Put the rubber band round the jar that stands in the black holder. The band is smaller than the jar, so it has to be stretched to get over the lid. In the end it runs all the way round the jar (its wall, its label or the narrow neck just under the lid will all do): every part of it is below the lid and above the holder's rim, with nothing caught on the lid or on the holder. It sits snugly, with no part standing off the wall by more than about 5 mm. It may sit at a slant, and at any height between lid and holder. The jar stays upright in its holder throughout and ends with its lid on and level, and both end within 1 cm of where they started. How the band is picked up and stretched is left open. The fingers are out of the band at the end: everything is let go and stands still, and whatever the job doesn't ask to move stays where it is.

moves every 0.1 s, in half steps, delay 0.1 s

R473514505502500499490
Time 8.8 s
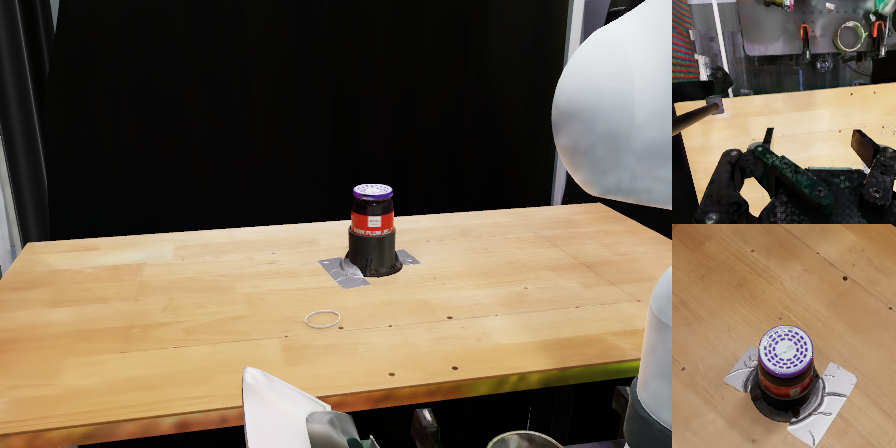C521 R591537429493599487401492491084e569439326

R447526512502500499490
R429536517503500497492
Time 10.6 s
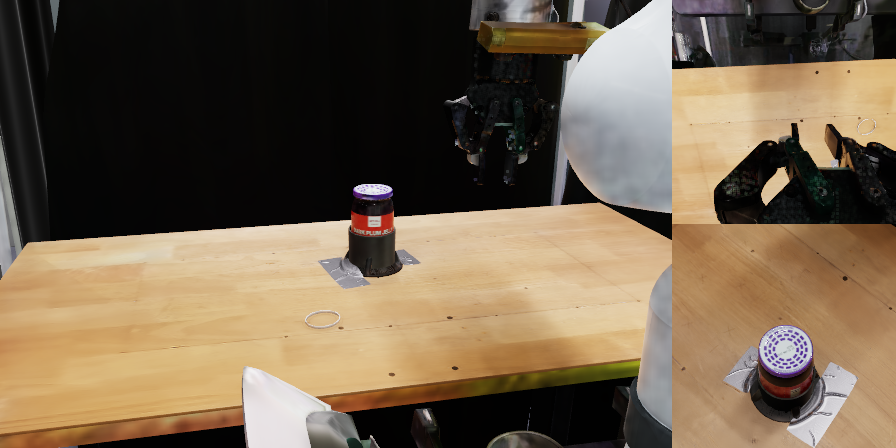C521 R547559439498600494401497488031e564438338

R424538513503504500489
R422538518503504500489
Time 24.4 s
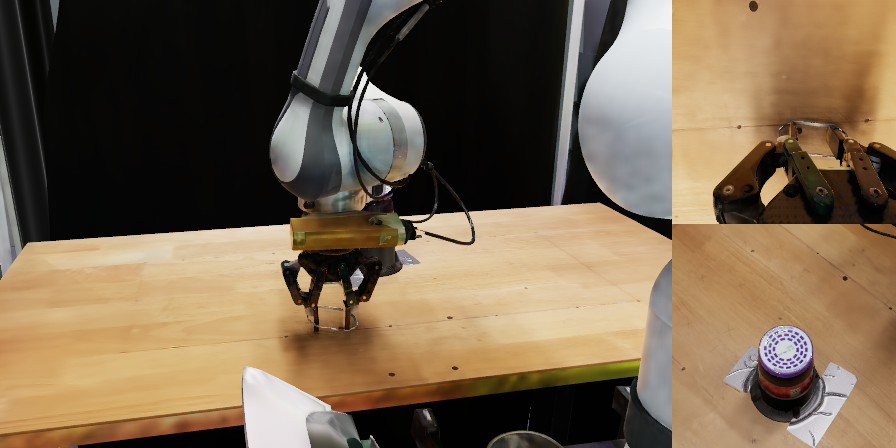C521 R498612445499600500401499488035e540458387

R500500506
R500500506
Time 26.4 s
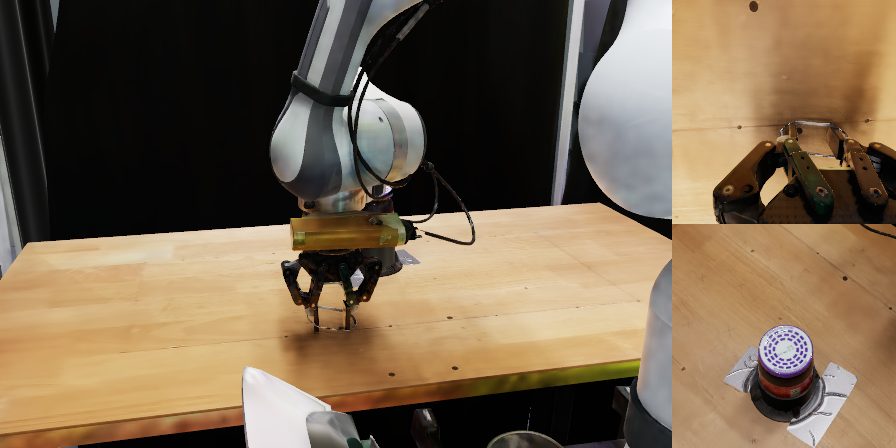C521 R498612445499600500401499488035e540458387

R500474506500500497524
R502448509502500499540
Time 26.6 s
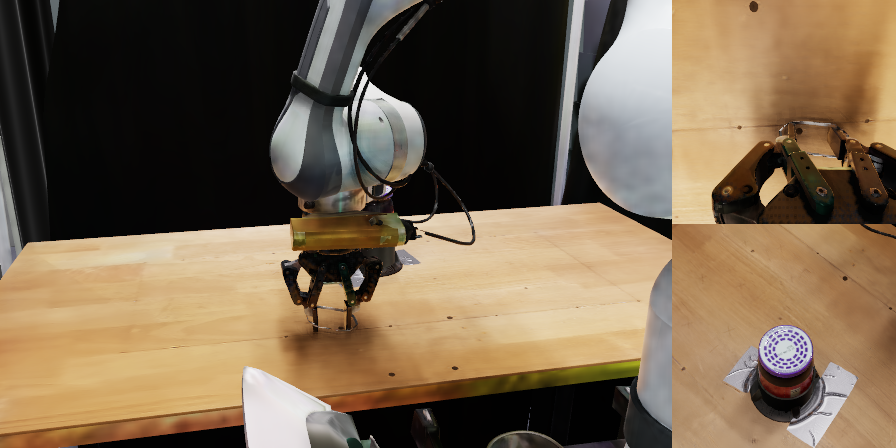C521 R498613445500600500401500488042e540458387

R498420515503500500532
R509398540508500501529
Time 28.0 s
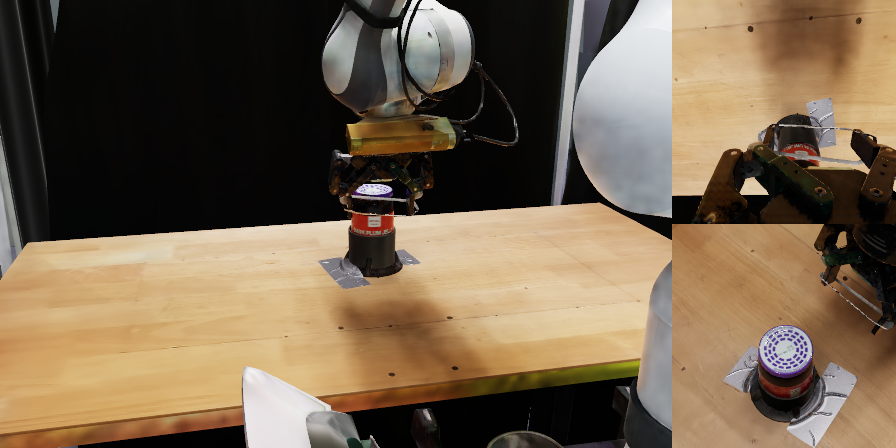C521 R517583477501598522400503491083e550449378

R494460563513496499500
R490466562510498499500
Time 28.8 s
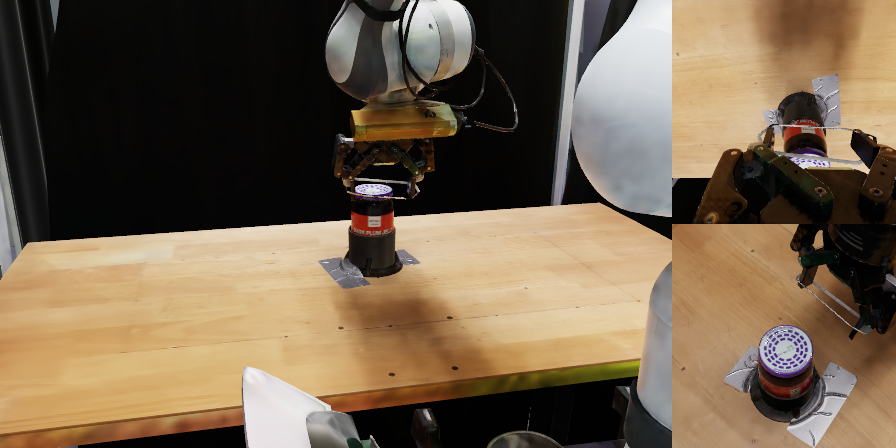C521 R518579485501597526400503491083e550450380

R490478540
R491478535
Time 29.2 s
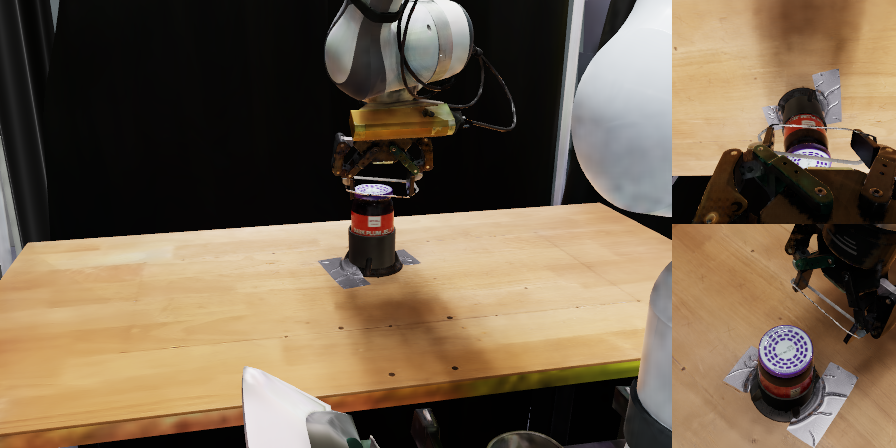C521 R517579487501596526400503491083e550450381

R492478528
R494482524
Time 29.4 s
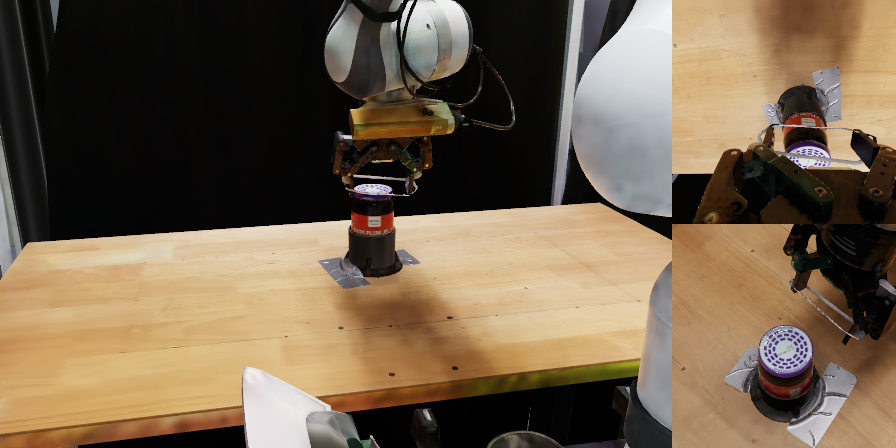C521 R517578488501596527401504490083e550450381

R495488515
R497496508
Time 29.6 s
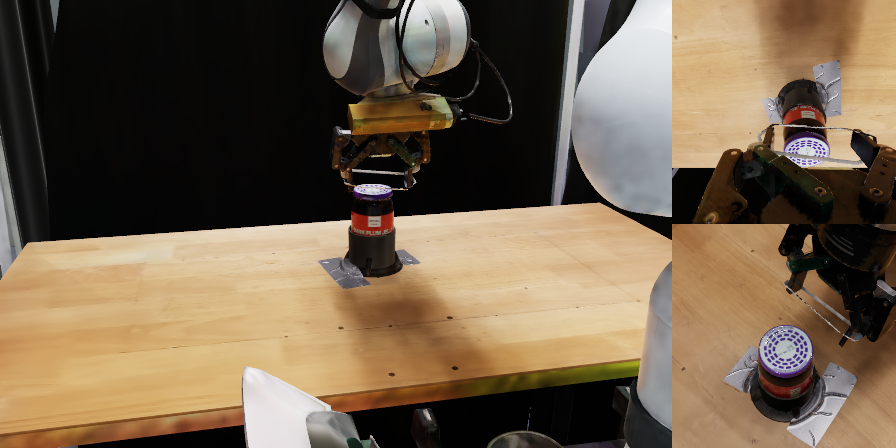C521 R517576490501596528401504489083e550450381

hold
R497502497
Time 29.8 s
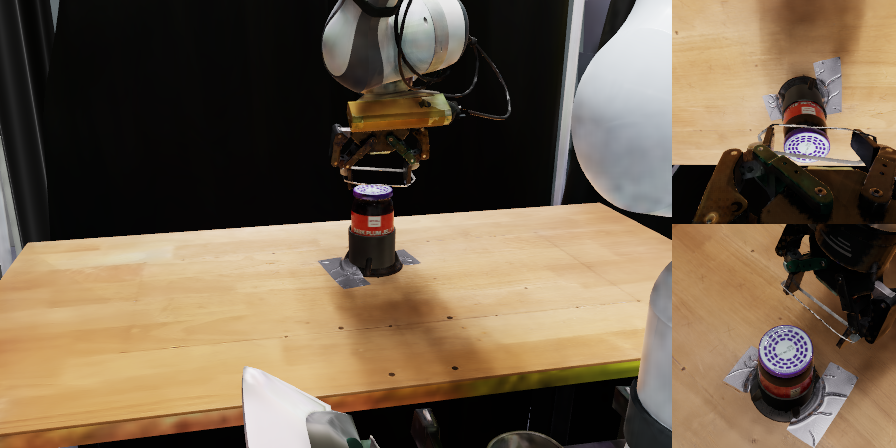C521 R517576491502596528401505489083e549451381

R499502496
R499500496
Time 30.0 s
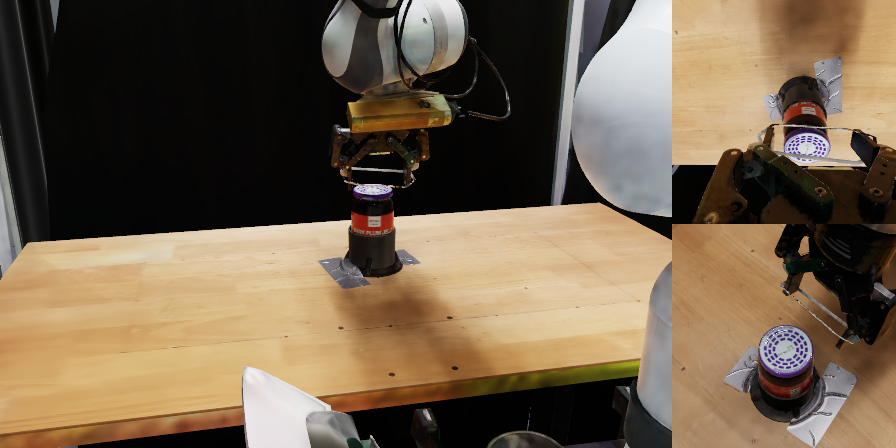C521 R517576491502596528401505489083e549451381

R497498497
R499498496
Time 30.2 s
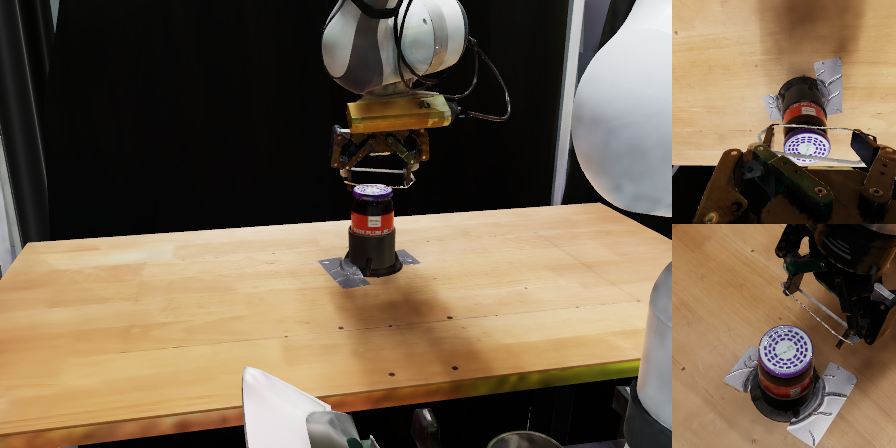C521 R517576491502596528401505489083e549451381

hold
hold
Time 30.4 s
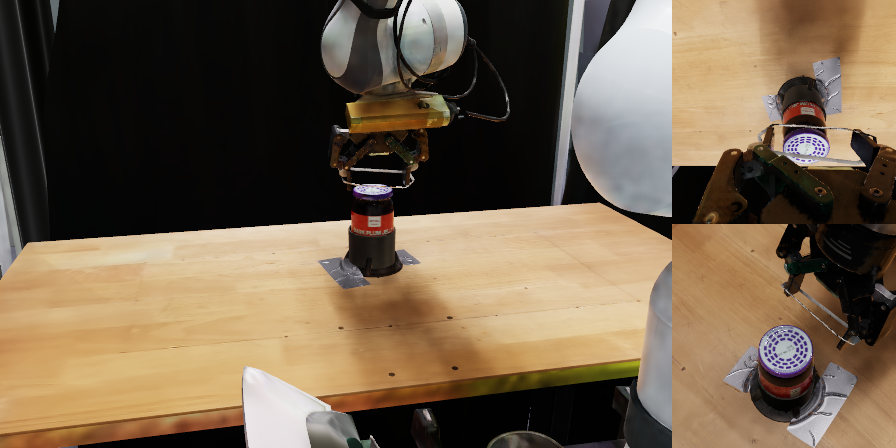C521 R516576491502596528401505490083e549451381

hold
hold
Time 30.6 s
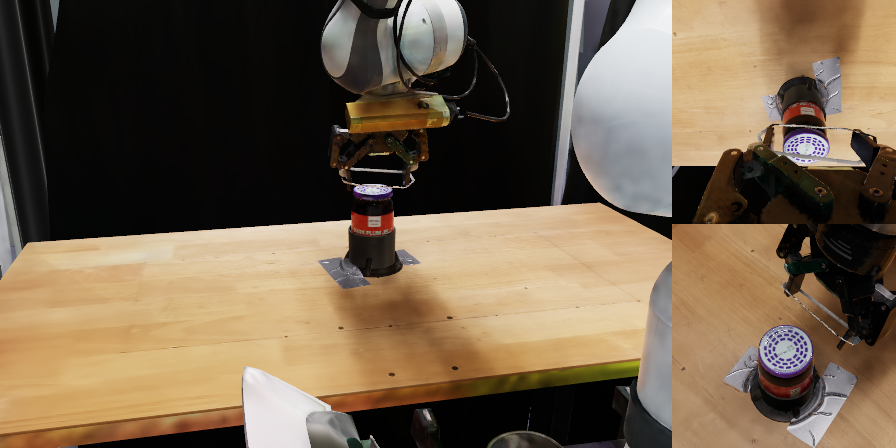C521 R516576491502596528401505490083e549451381

R501508507
R502518517
R503530524
R501538531
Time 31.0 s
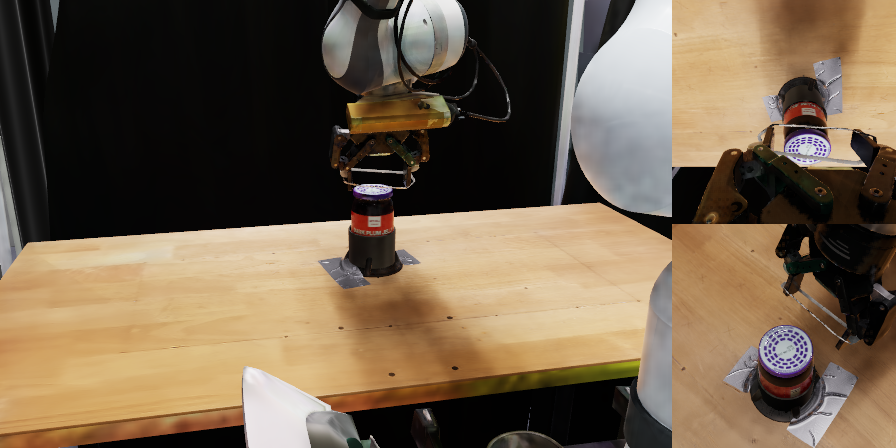C521 R517577491502596528401505490083e549451382

R498534528
R496534525
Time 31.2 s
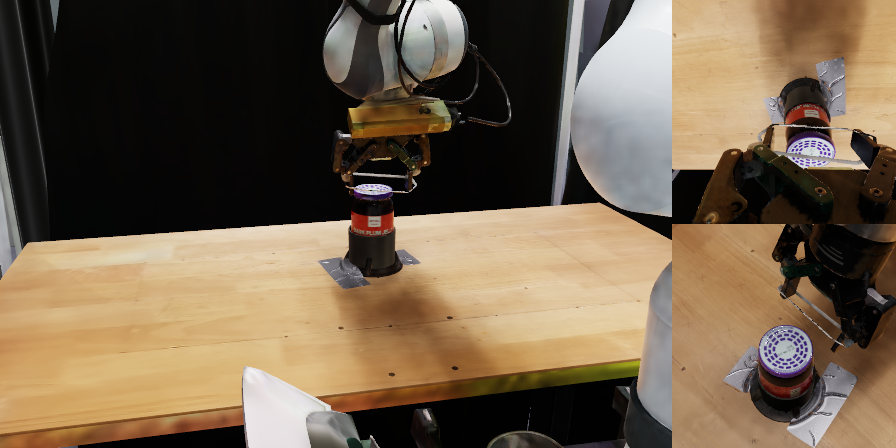C521 R518579492502596527401505491083e549452384

R493530522
R493528519
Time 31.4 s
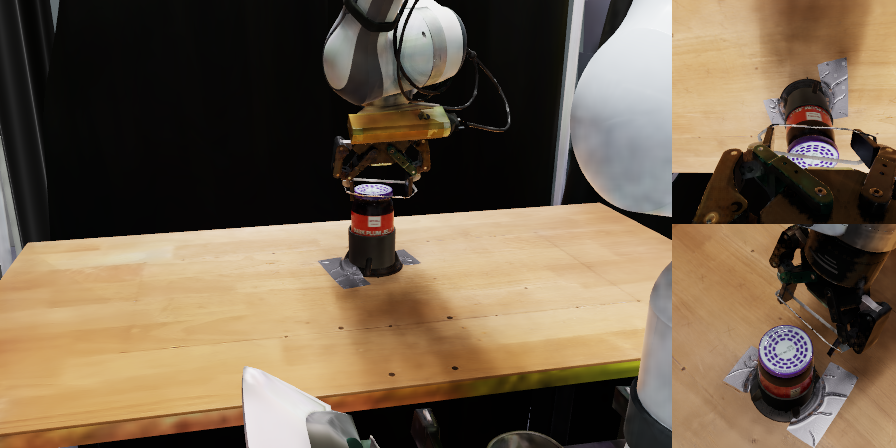C521 R518582492503596526401505491083e549454385

R493522519
R495520518
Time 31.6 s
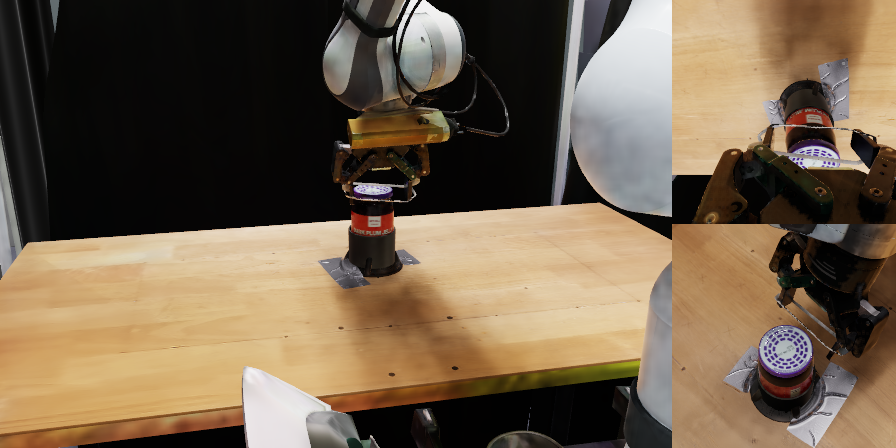C521 R518583492503597526401505491083e548454386

R495520518
R495522518
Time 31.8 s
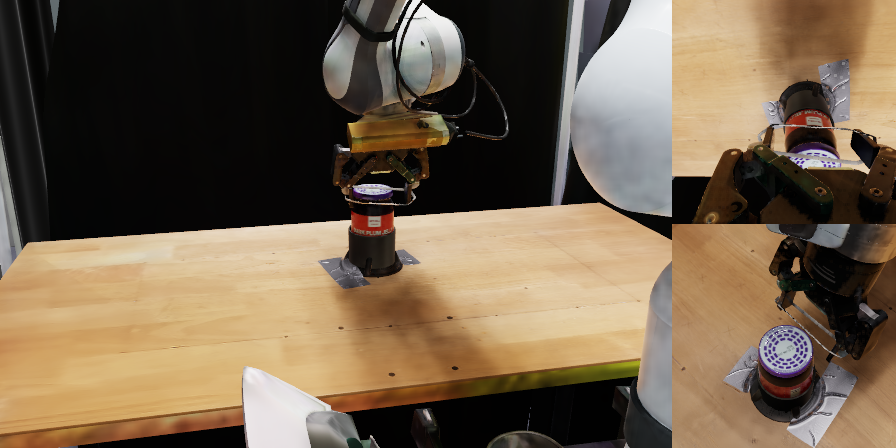C521 R517584492503597526401505490083e548455387

R495524518
R497520518
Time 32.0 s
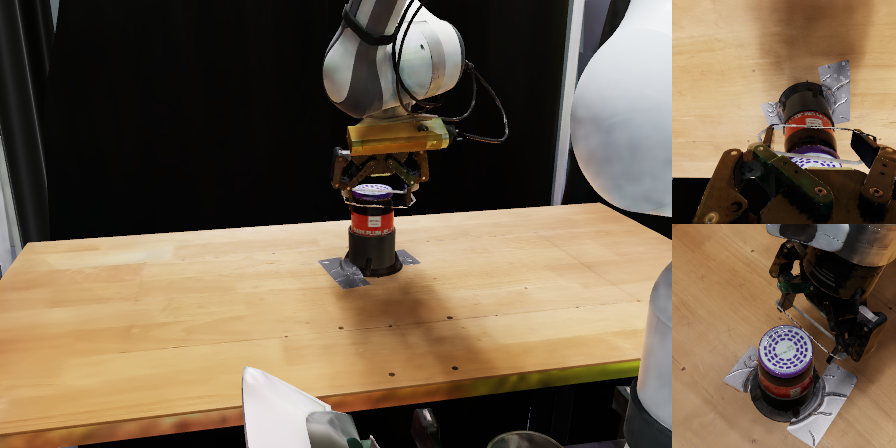C521 R517586492502597526401505490083e548455388

R497514518
R497508518
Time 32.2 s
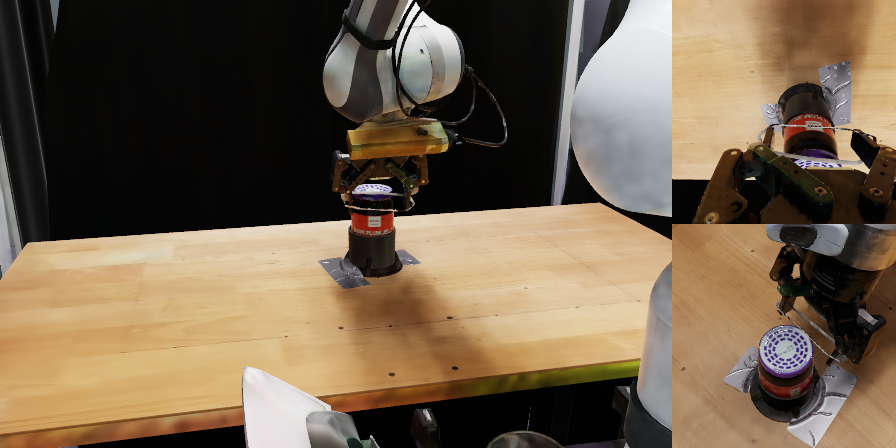C521 R517587492502597526401505490083e548456388

R497506518
R499504517
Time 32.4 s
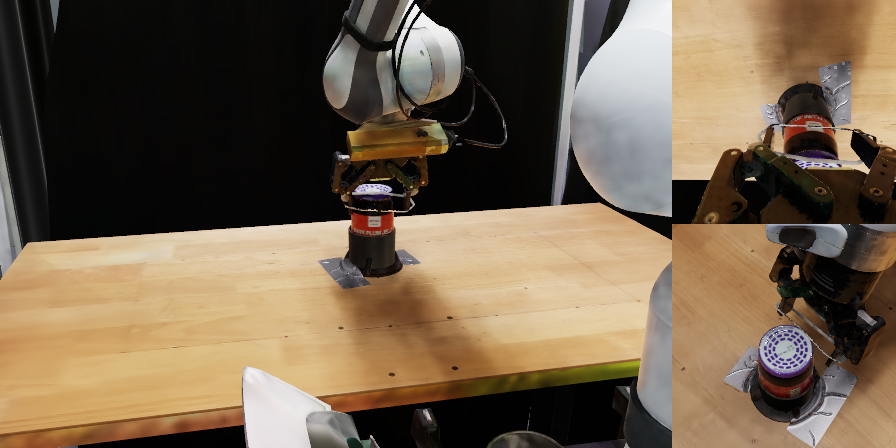C521 R517587493502597526401505490083e548456389

R499506514
R498506510
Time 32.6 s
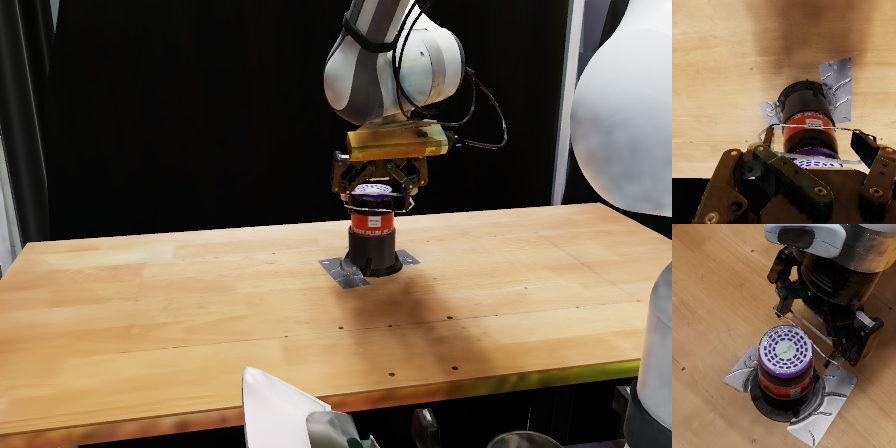C521 R517587494502596527401505490083e547457389

R498504507
R497500503
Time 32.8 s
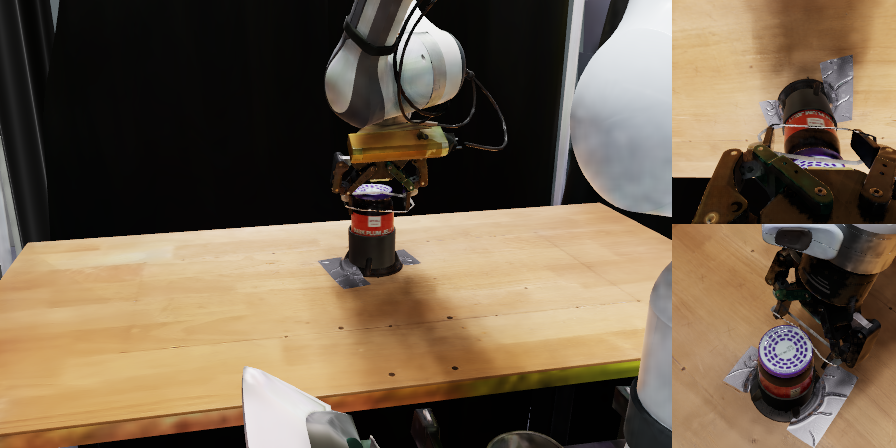C521 R517588494501596528401504490083e547457389

hold
hold
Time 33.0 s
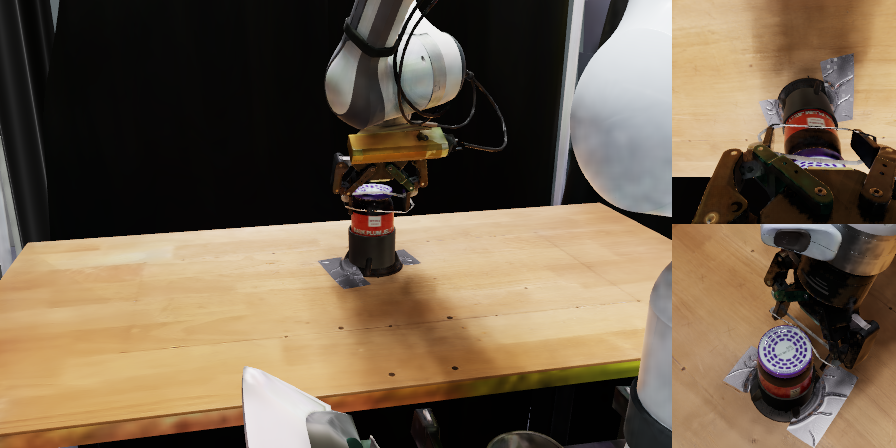C521 R517588495501596528401504490083e547457390

R497500508492498499500
R497500518483498499500
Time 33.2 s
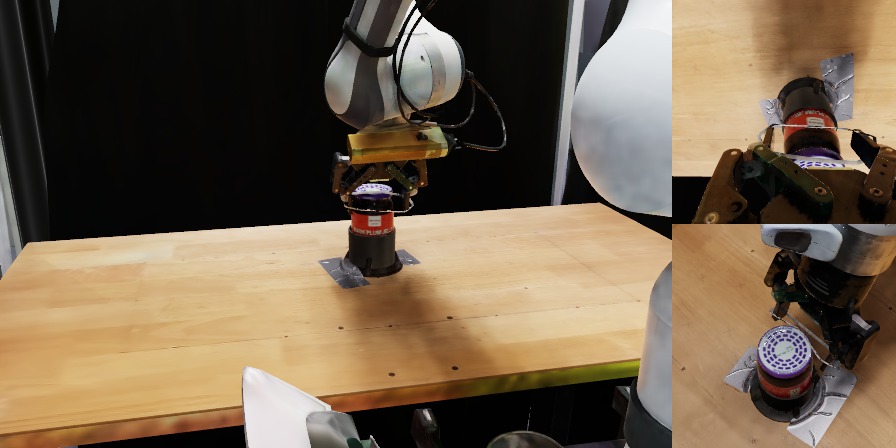C521 R517588495501596528401505490083e547457390

R497502527475500498500
R494504532470498499500
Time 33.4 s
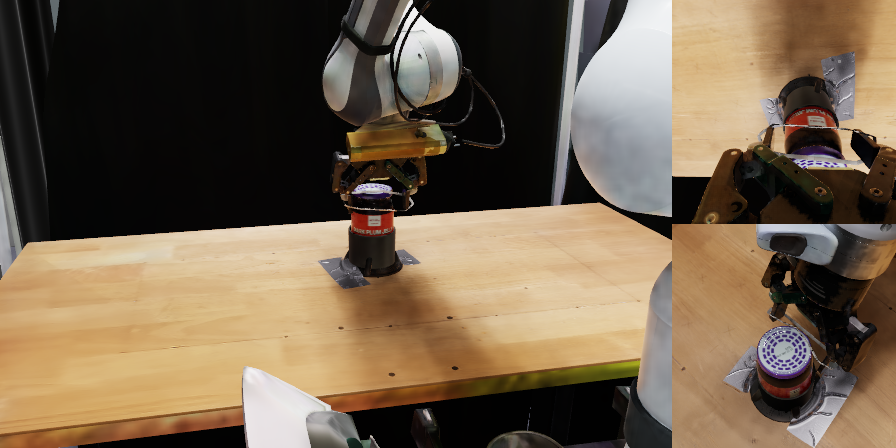C521 R517588496503597526401506490083e547458391

R490504538469498501500
R488508537467496502500
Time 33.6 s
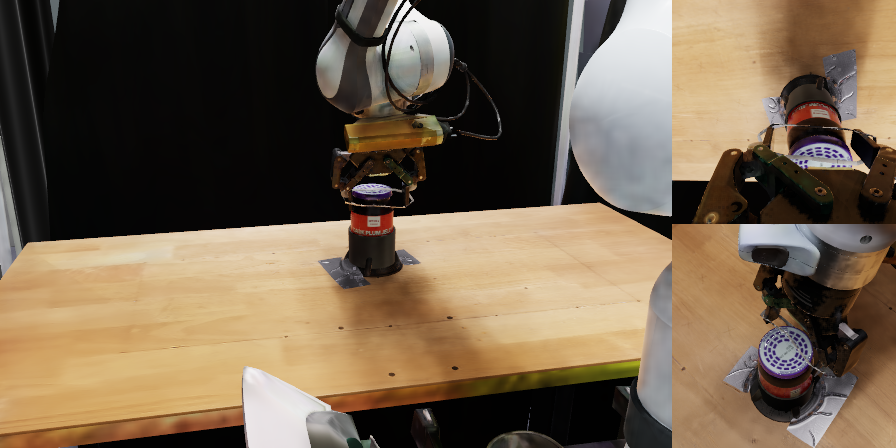C521 R517587498505598520401507491083e547460393

R486512536464496502500
R488512537464498502500
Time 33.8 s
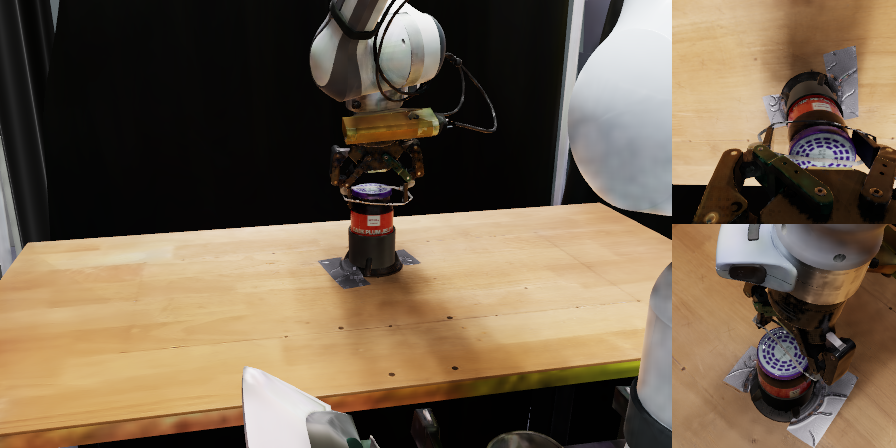C521 R517587500506599515401507490083e547462395

R486512542466498503500
R486514544467498505500
